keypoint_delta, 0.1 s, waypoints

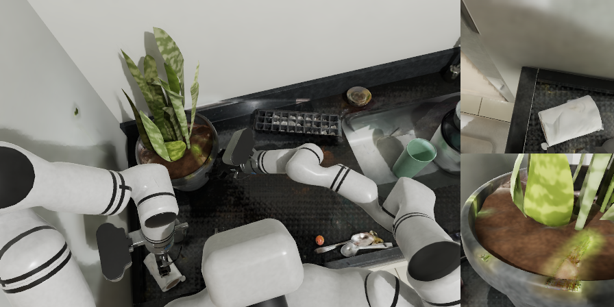R -144 838 420, -73 61 30, 38 0 93, 62. L -250 748 132, -26 96 -10, -36 0 93, 45. Camera 960, -10 87 48, 99 11 0

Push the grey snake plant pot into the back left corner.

R483489504494493505497493504 L501500500500500496497500505
